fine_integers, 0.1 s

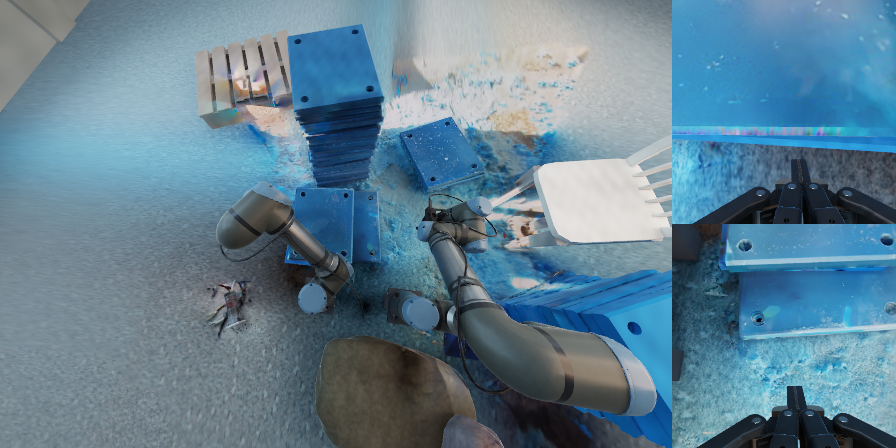R 377 -251 386, -2 37 -93, 100 4 0, 1. L 447 520 172, 3 -31 -95, -100 -8 0, 0. Camera 75 74 1317, 29 9 -95, 12 -99 -6
37731,-25083,38636,-19699,-20464,-3793,59,44687,52032,17239,21382,-19777,3423,41

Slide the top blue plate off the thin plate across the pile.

37730,-25086,38638,-19701,-20455,-3777,1,44770,52144,16923,21309,-19842,3411,30
